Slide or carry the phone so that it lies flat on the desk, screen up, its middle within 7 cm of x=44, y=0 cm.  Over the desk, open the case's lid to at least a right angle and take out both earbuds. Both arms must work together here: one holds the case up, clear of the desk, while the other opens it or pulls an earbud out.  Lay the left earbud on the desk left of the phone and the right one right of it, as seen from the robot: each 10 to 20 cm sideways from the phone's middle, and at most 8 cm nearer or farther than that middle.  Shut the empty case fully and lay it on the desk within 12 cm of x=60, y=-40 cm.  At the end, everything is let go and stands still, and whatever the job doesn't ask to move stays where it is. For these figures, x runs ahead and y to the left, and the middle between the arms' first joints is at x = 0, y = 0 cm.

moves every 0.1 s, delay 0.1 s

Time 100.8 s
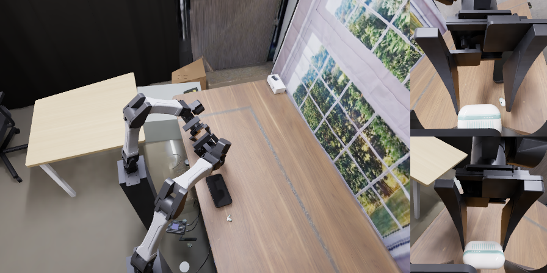C553 R510773439470545584576458549073 L510776443561538430421542454056

R501493508
R500494507
R500494507
R500494506
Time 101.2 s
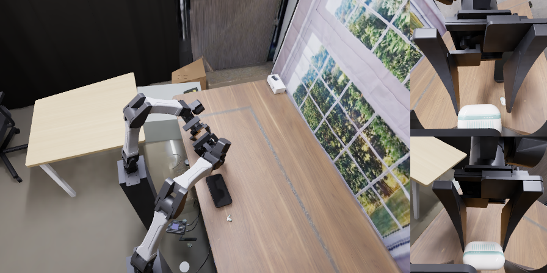C553 R510773439471544585577458549073 L510776444561538431422542454056

R500494506
R500494506
R500494506
R500494504
R502496500
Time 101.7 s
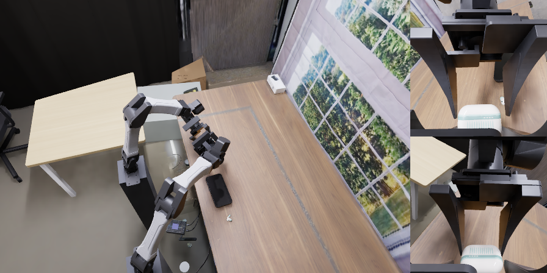C553 R509772441471544585576457548073 L510776444561538431422542454056

R503499498
R503500497
R503500497
R502500497
R501500498
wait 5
R500500499500500500460
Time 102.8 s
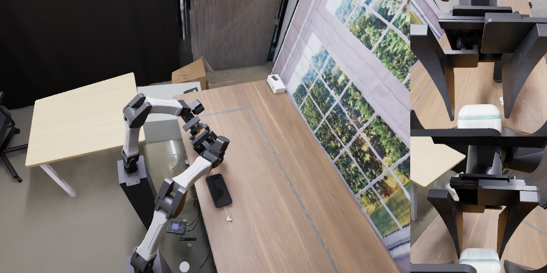C553 R509771442471543585576457548073 L509776444561538430422541454056

R500500499500500500460
R500500499500500500460
R501500499500500499460
R501500499500500499460
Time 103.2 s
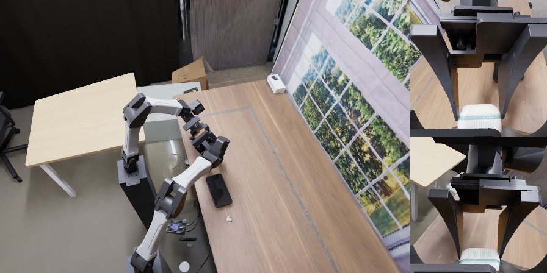C553 R509771441471543585576457548058 L509776444561538430421541453056

R501500499500500499460
hold
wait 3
L500499501500501499518
L500499500500501499518
